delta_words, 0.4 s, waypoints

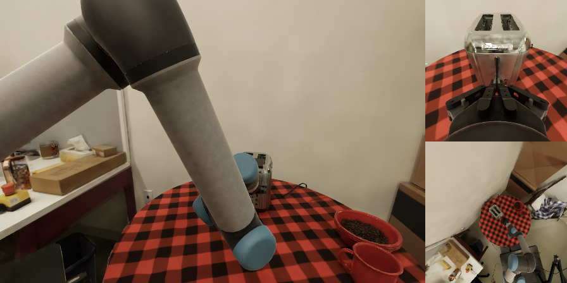R 141 353 625, 24 64 73, 95 0 -31, 2. Camera 457, 0 24 97, 100 0 0

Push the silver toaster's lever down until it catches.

R right 1 down 6 tipaway 0 close 2
